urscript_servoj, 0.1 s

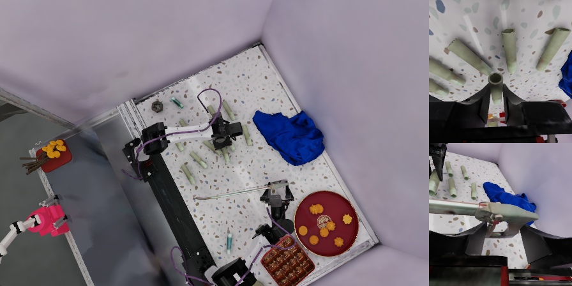R joints 5 105 55 41 -53 -30, 462 -139 168, 52 85 -9, 81 -45 38, 71. L joints -20 114 92 -63 -1 -95, 364 135 79, 8 -1 -100, 96 -26 8, 25. Camera 219 -13 1434, 9 13 -99, 84 -54 0
servoj([0.0850, 1.8343, 0.9608, 0.7175, -0.9298, -0.5190]) # right
rq_move(51) # right
servoj([-0.3550, 1.9907, 1.6004, -1.1038, -0.0234, -1.6647]) # left
rq_move(183) # left

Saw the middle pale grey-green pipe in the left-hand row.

servoj([0.0850, 1.8343, 0.9608, 0.7187, -0.9298, -0.5190]) # right
rq_move(168) # right
servoj([-0.2496, 1.9117, 1.5015, -1.0887, -0.0012, -1.5965]) # left
rq_move(255) # left
